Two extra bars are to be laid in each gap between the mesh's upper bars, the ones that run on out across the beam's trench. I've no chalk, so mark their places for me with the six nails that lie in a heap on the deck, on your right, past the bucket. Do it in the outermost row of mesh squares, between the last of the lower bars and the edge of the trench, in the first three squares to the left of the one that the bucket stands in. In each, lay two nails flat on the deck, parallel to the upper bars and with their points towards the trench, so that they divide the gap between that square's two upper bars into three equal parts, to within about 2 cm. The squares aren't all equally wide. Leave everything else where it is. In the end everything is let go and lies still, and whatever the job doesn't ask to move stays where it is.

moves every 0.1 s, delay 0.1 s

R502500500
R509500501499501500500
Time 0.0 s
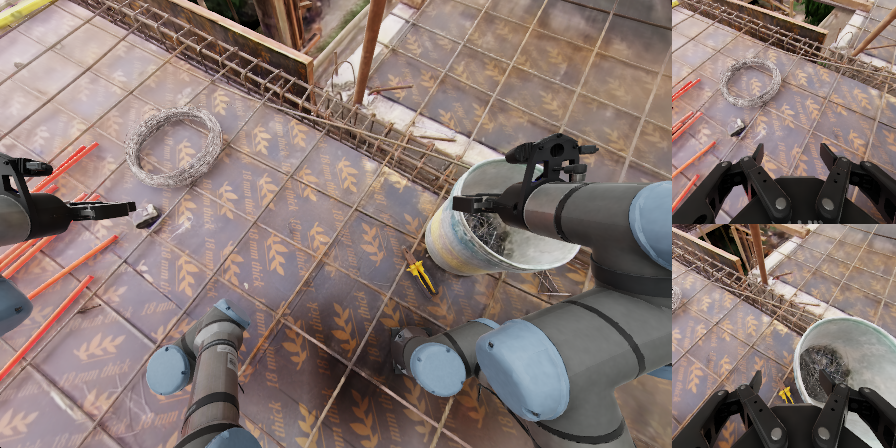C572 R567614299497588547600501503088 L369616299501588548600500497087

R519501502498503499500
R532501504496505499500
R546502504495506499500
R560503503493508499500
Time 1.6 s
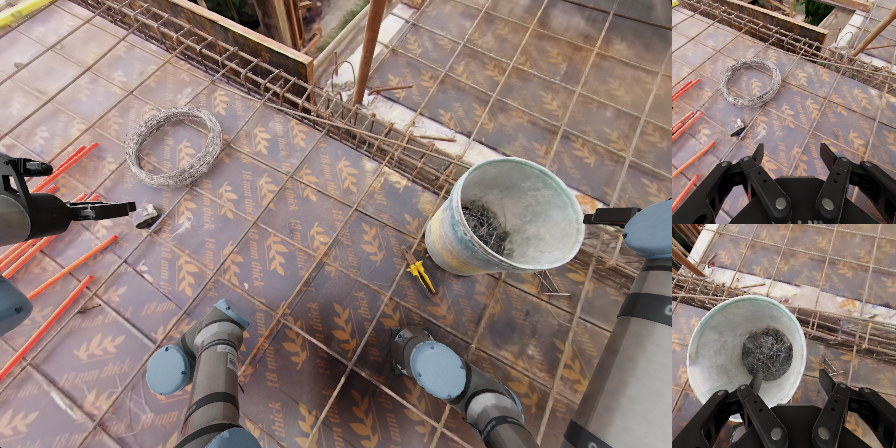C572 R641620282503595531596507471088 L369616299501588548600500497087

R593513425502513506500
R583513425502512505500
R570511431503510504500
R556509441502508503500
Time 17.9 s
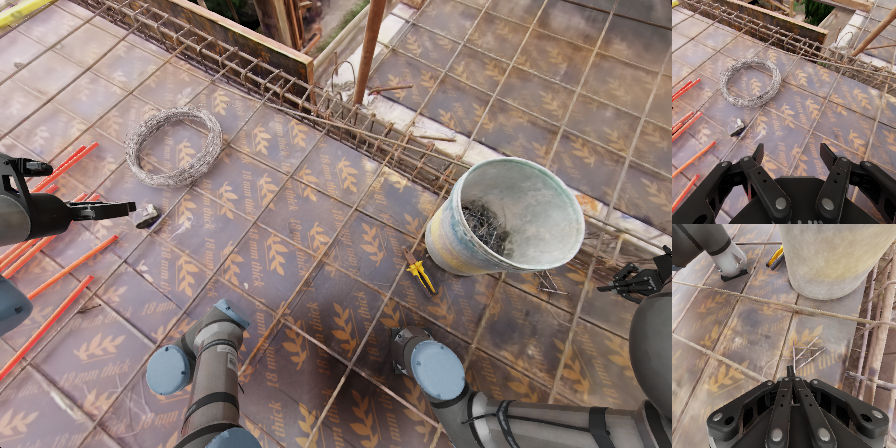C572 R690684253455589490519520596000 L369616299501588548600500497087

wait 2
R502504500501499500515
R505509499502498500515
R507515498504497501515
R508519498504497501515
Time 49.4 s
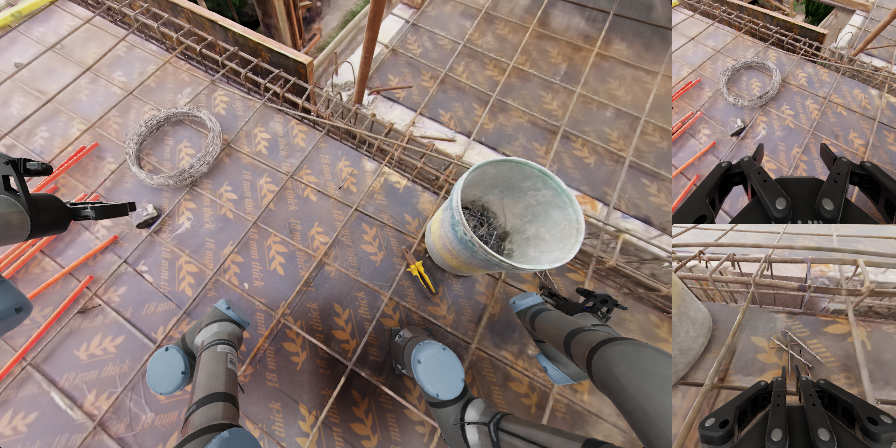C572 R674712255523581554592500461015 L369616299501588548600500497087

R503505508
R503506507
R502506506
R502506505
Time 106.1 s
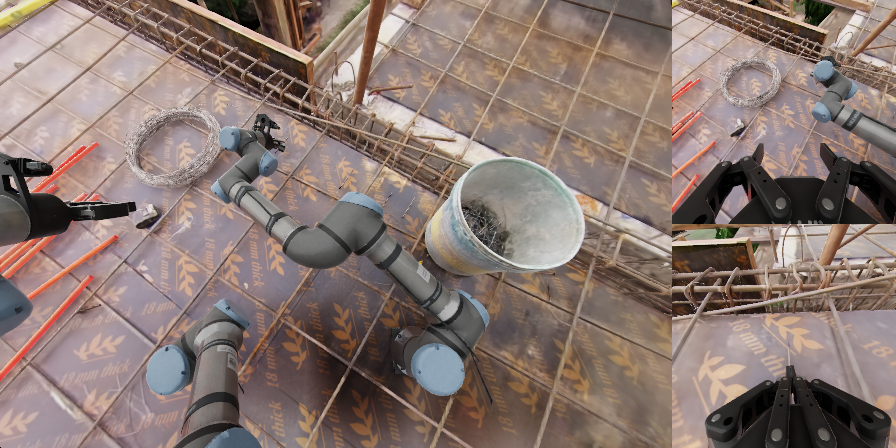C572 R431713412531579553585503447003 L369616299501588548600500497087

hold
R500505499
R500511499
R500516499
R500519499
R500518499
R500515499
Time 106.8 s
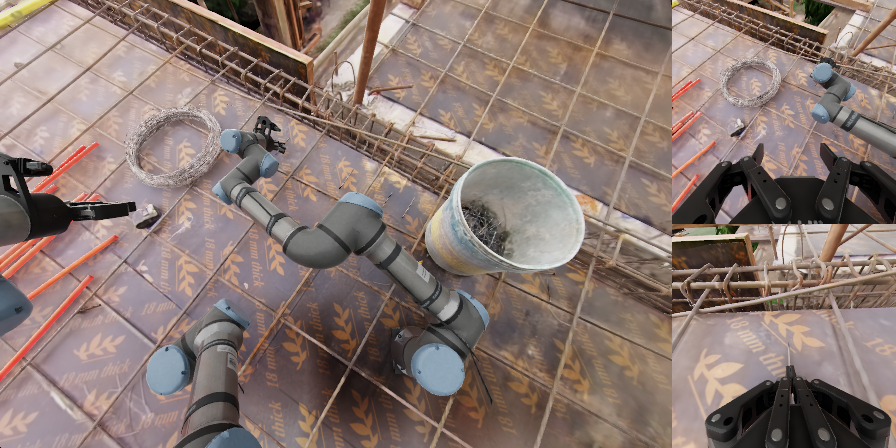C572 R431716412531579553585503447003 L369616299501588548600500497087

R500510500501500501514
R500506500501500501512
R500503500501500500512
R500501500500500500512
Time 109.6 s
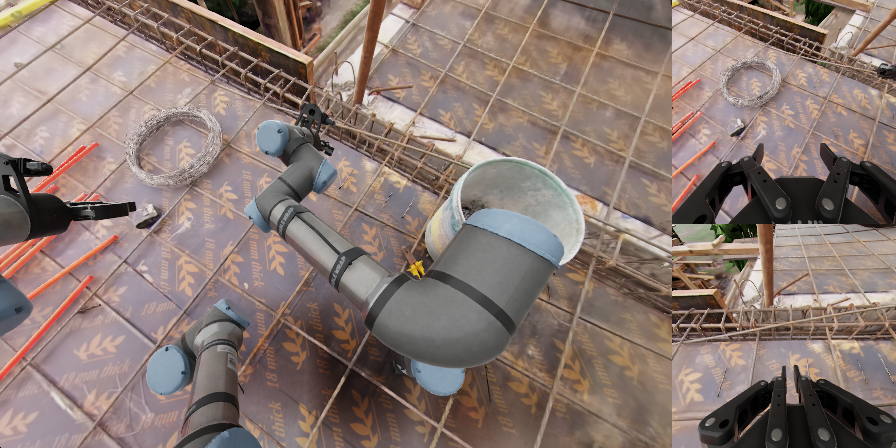C572 R486662372531579553585503447015 L369616299501588548600500497087

R551460465
R553459464
R558455460
R563451457
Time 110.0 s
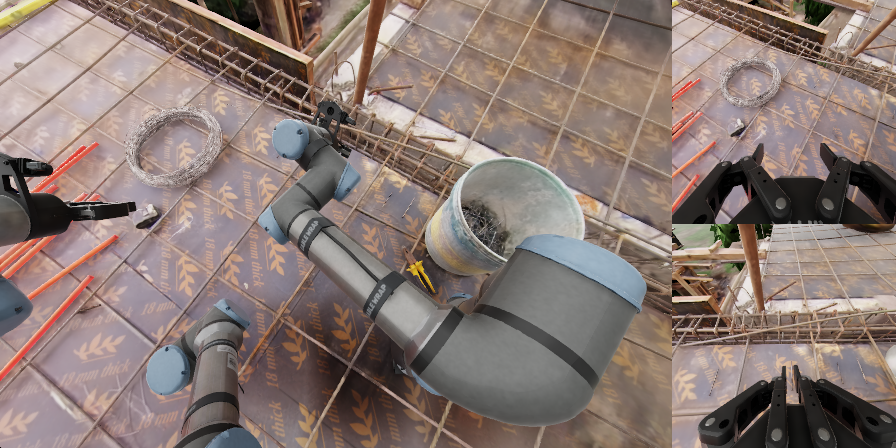C572 R498652363531579553585503447015 L369616299501588548600500497087

R549461466
R551460465
R552459463
R558455460
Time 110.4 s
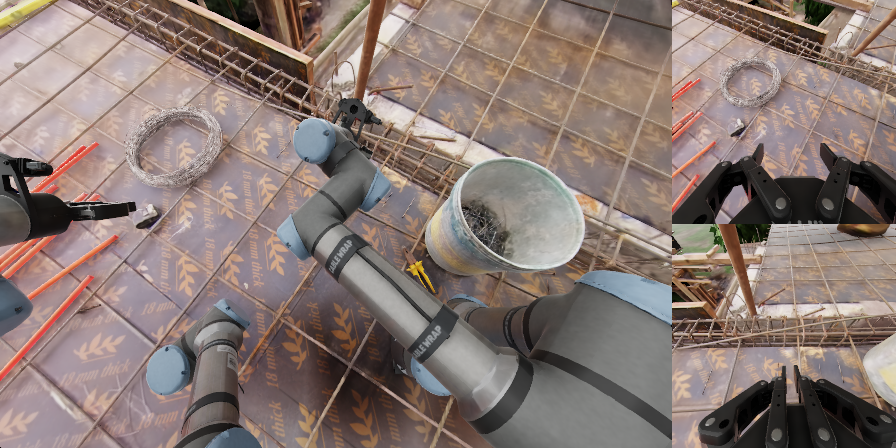C572 R510642354531579553585503447015 L369616299501588548600500497087

R562451456
R549462465
R550461464
R552460463
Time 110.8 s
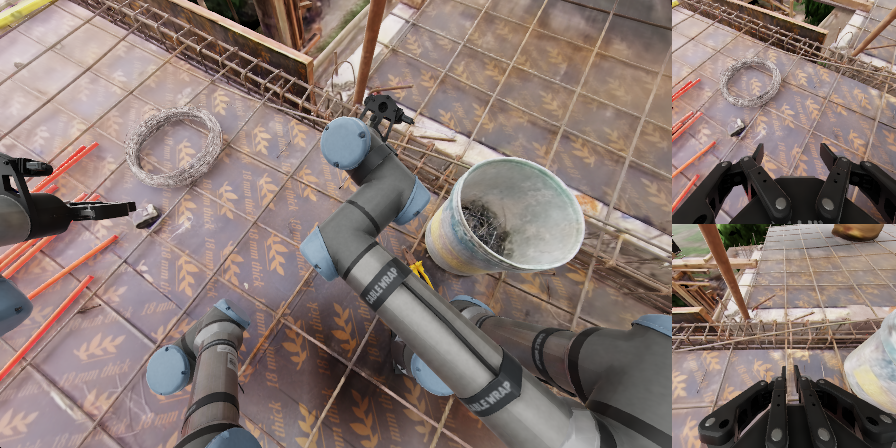C572 R523632345531579553585503447015 L369616299501588548600500497087

R558455459
R562452456
R549462465
R550461464
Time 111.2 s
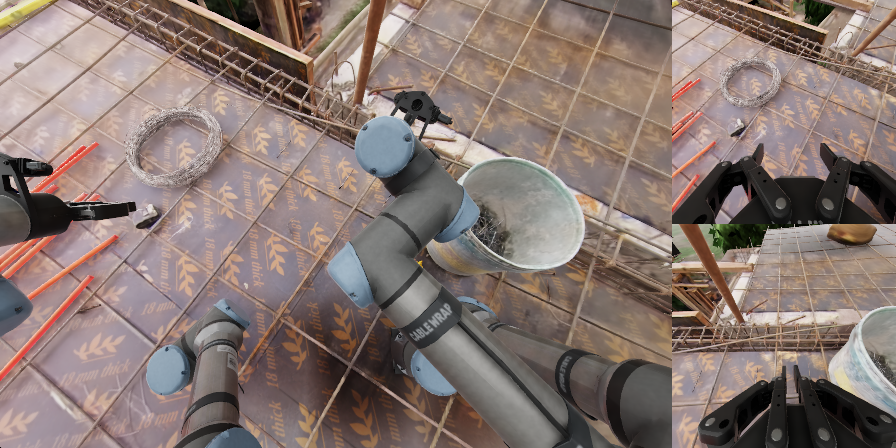C572 R537621335531579553585503447015 L369616299501588548600500497087

R552460463
R557455459
R562451455
R549461464
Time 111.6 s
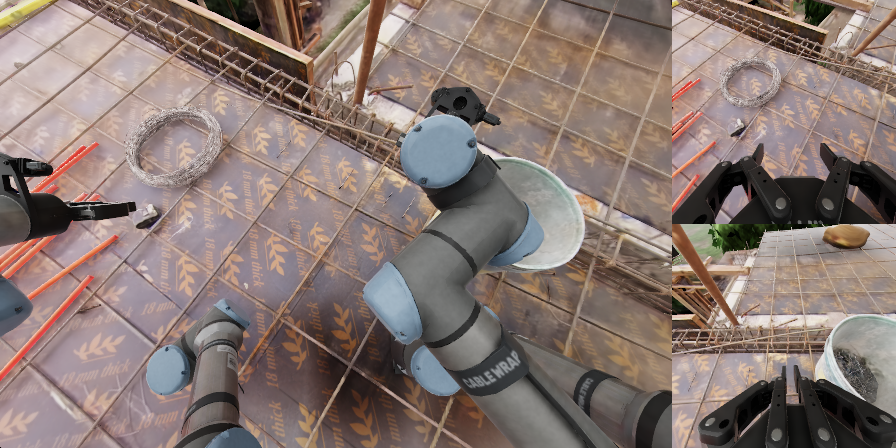C572 R549611326531579553585503447015 L369616299501588548600500497087

R550460463
R551459462
R557454458
R561450454
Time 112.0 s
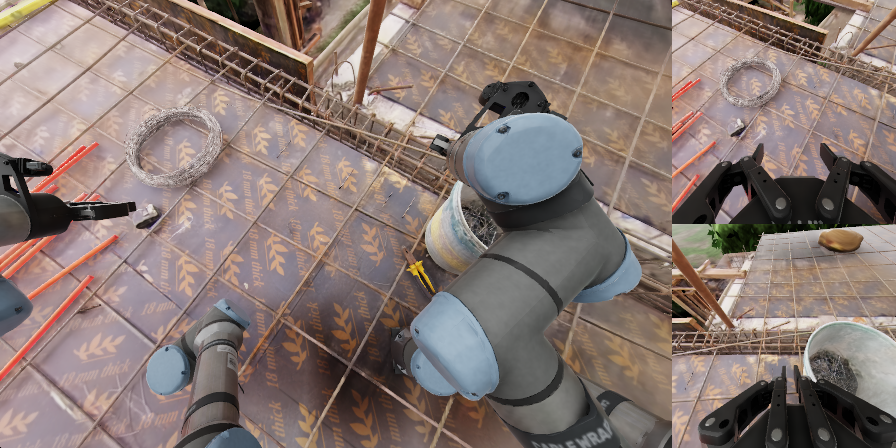C572 R561602317531579553585503447015 L369616299501588548600500497087

R548461464
R549460462
R551459461
R556454457
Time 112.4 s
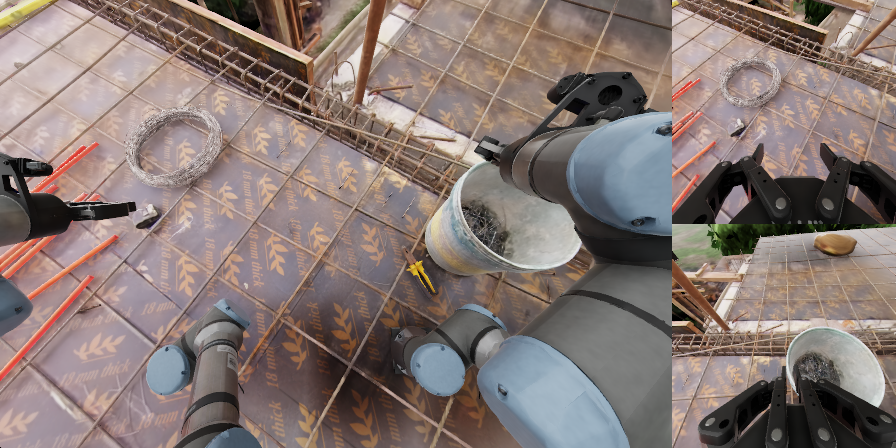C572 R573592308531579553585503447015 L369616299501588548600500497087

R561451454
R548461463
R549460462
R550458460
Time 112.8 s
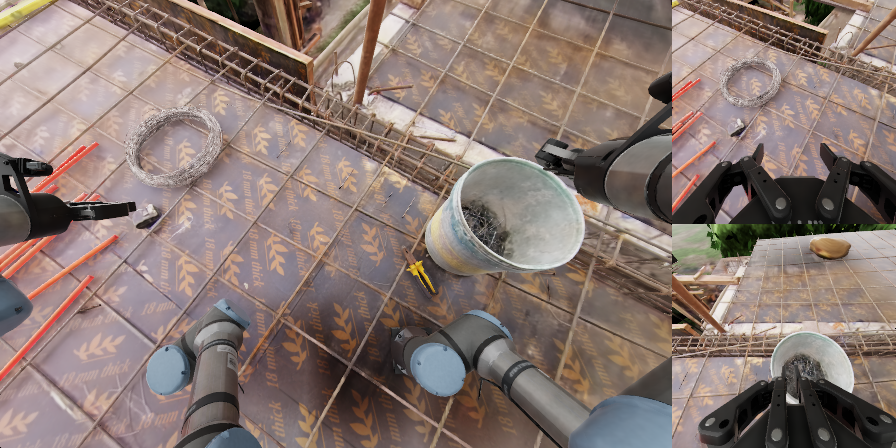C572 R586581298531579553585503447015 L369616299501588548600500497087

R556454456
R560450453
R547461462
R548460462
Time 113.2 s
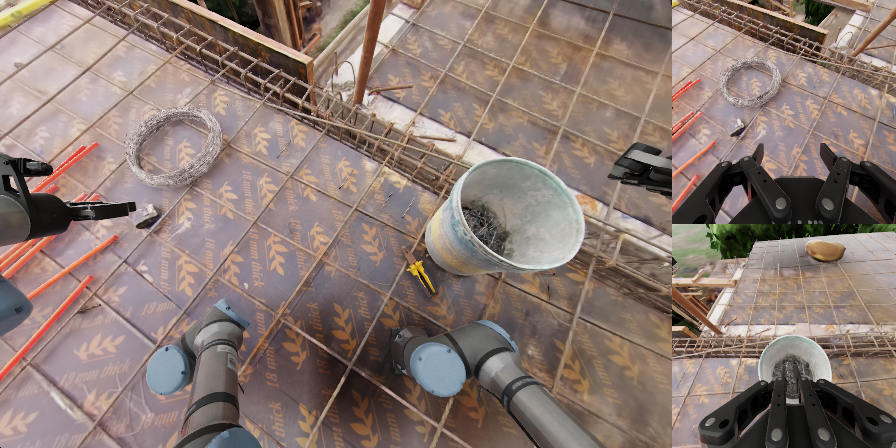C572 R599571288530579553585503447015 L369616299501588548600500497087

R549459461
R555454457
R559450454
R546461464
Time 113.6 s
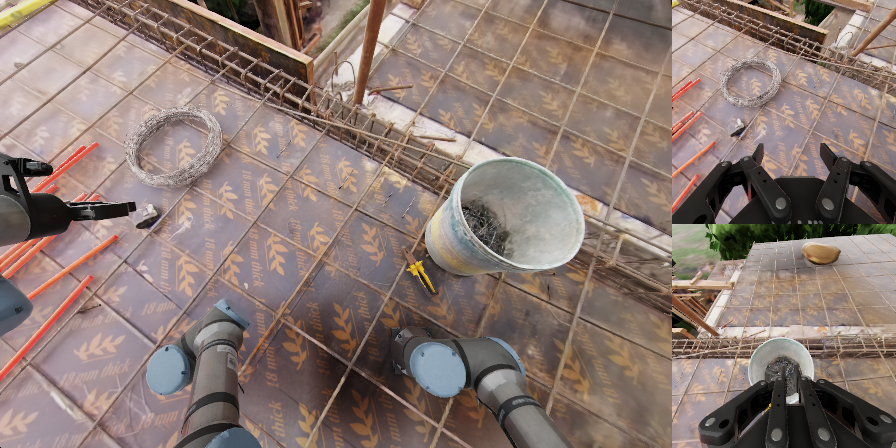C572 R611561278530579553585503447015 L369616299501588548600500497087

R548460463
R550458462
R555454458
R560450454
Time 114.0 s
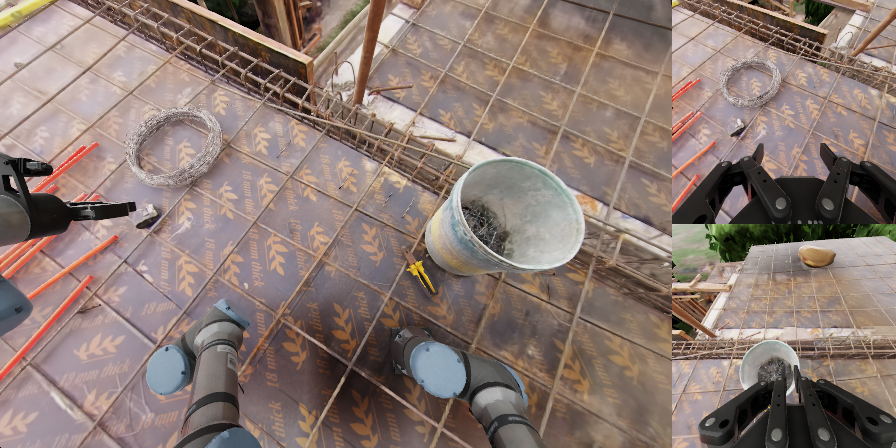C572 R623551269530579553585503447015 L369616299501588548600500497087

R546461463
R532473474
R518484484
R509492491
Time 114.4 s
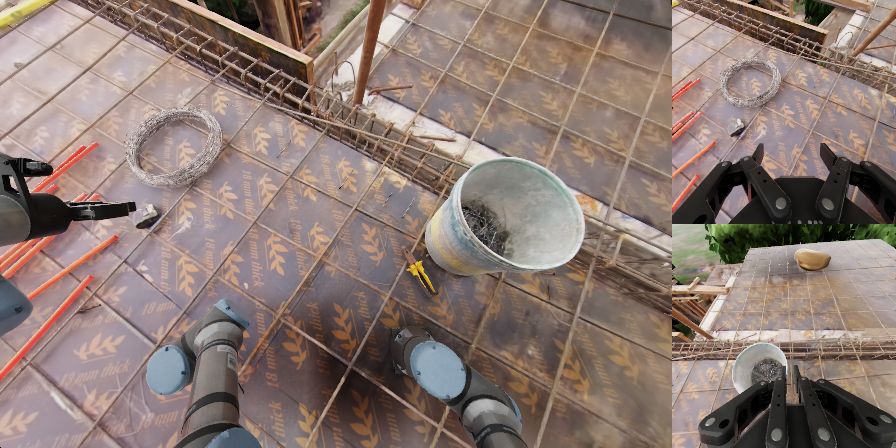C572 R634542261530579553585503447015 L369616299501588548600500497087

R504496495
R501498497
hold
hold
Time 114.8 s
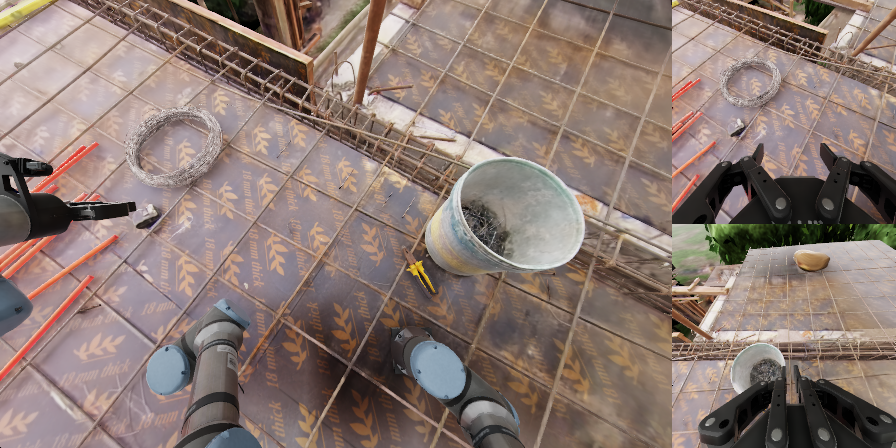C572 R635541260530579553585503447015 L369616299501588548600500497087

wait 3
R503504504
R513513512498499500500
R528528523497498500500
R546547537495496499500
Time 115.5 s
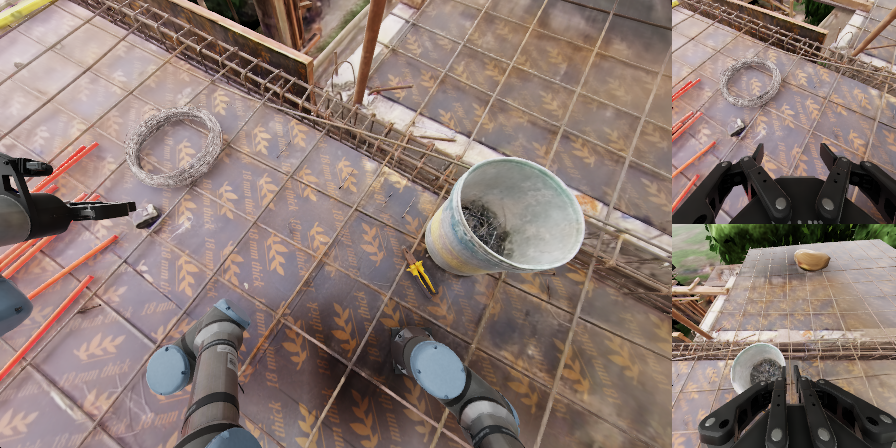C572 R636543261530579553585503447015 L369616299501588548600500497087

R565571548493494499500
R581596554492492499500
R567582543493494500500
R575602541493492500500
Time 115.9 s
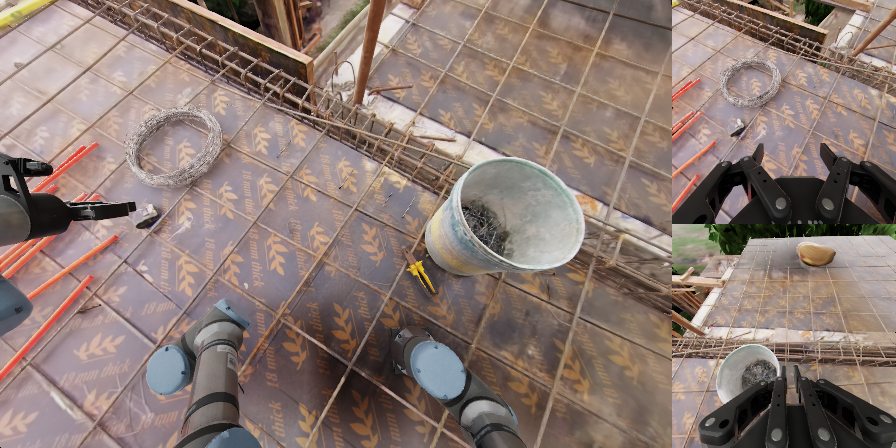C572 R652560272528582550587500452015 L369616299501588548600500497087

R581624536492491501500
R566603526494493501500
R572628520493491501500
R552597512495494501500
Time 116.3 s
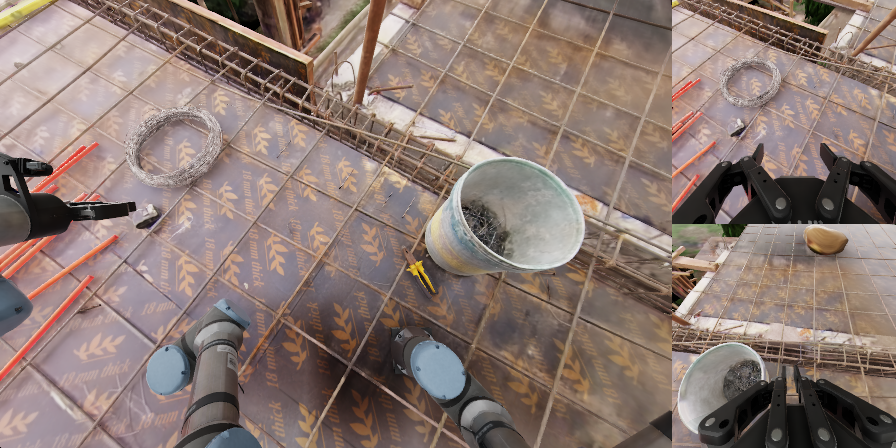C572 R669586280524585547590497457015 L369616299501588548600500497087

R558625505494492501500
R543597501495494501500
R548627493495492501500
R535599492496493501500
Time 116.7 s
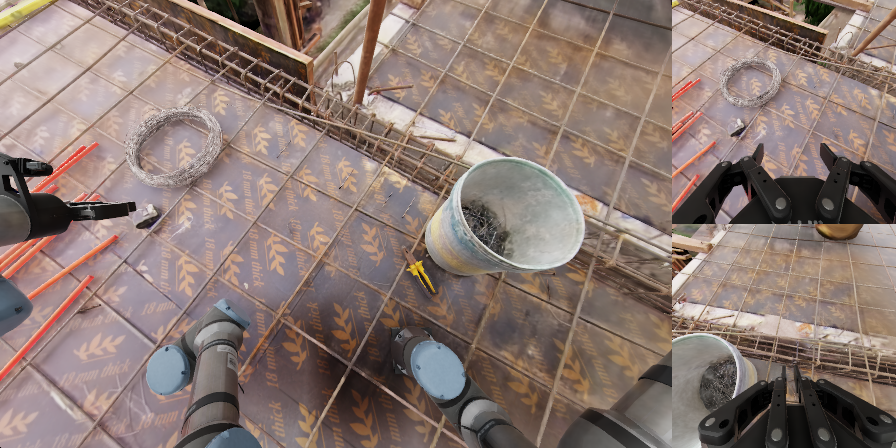C572 R682612282521587544593496463015 L369616299501588548600500497087

R536628482495491502500
R526600484496493501500
R524626473496492502500
R516597477497494501500
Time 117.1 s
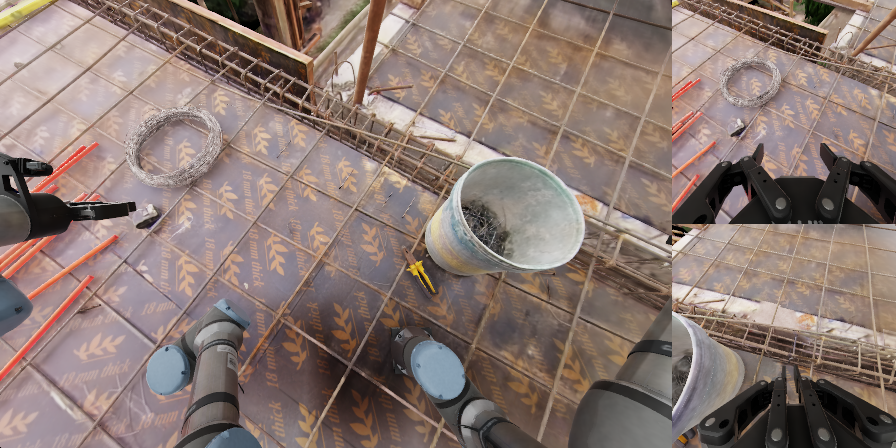C572 R690639278517589542595496469015 L369616299501588548600500497087

R512621466497492502500
R503636455497491502500
R500612461498493502500
R491619454498492503500
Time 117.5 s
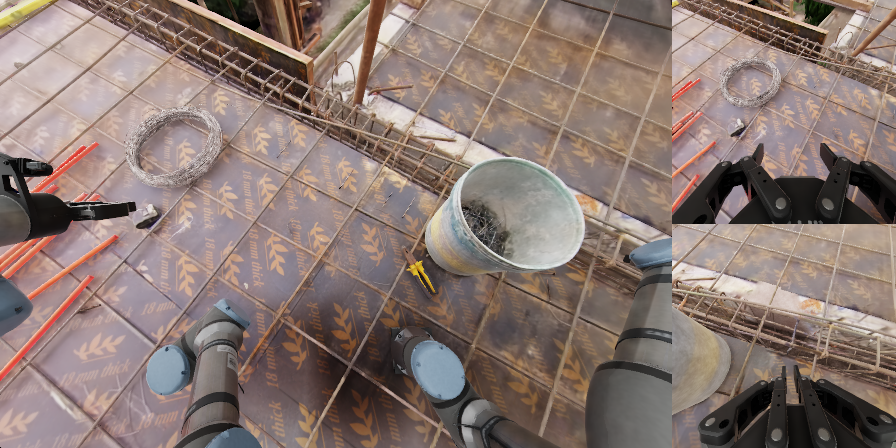C572 R692668270513590541597497476015 L369616299501588548600500497087

R483616450498492503500
R484590459499494502500
R478588457499493502500
R475579459500494502500
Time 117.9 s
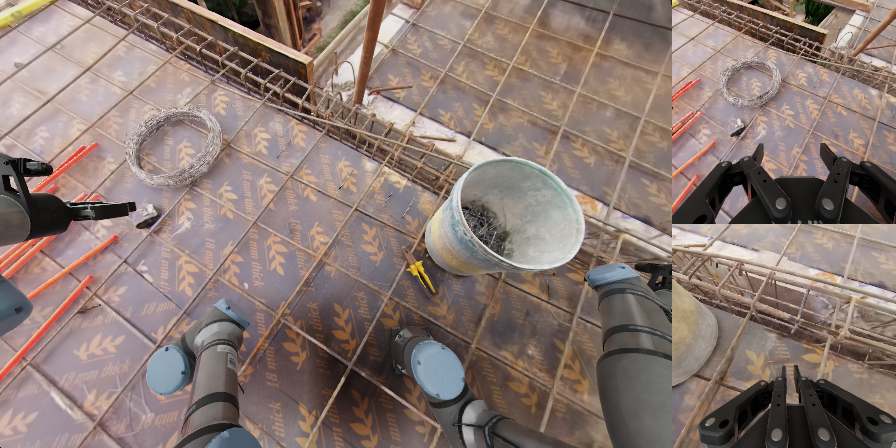C572 R689693260509591540598499482015 L369616299501588548600500497087

R474570462500494502500
R478555470500496501500
R484537479
R490522487
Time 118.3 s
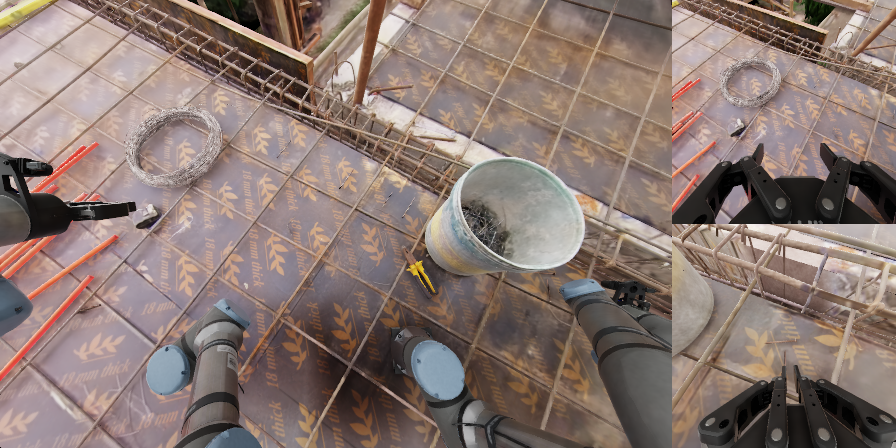C572 R683708252506591540599500486015 L369616299501588548600500497087

R495512493
R498506496
R499504498
R500502499
